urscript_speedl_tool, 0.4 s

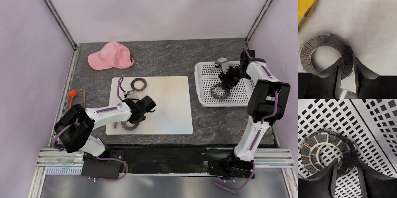R 365 906 540, -39 87 29, 60 0 80, 35. L -123 919 357, -18 87 45, 94 3 33, 20. Camera 945, -6 89 45, 100 6 0

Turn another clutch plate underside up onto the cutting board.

speedl(in_tool([0.001, 0.001, -0.002, 0.00, 0.00, 0.00]), a=5) # right
rq_move(149) # right
speedl(in_tool([0.001, 0.000, -0.001, 0.00, 0.00, 0.00]), a=5) # left
rq_move(255) # left
